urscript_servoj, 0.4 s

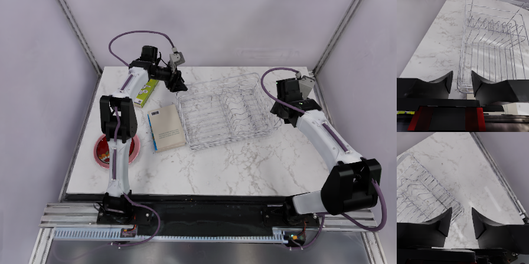R joints 11 80 65 -36 31 32, 355 -302 181, 64 -38 -67, -52 -85 -1, 49. L joints -8 137 123 -38 54 41, 540 104 134, 24 -86 -46, -94 -31 10, 49. Camera -172 16 928, 51 2 -86, 1 -100 -2
servoj([0.1920, 1.4001, 1.1293, -0.6260, 0.5357, 0.5646]) # right
rq_move(105) # right
servoj([-0.1383, 2.3886, 2.1418, -0.6631, 0.9495, 0.7107]) # left
rq_move(105) # left

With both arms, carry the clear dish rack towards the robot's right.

servoj([0.1917, 1.4000, 1.2915, -0.7978, 0.5295, 0.5453]) # right
rq_move(102) # right
servoj([-0.1037, 2.2336, 2.0508, -0.6286, 1.0591, 0.7095]) # left
rq_move(104) # left
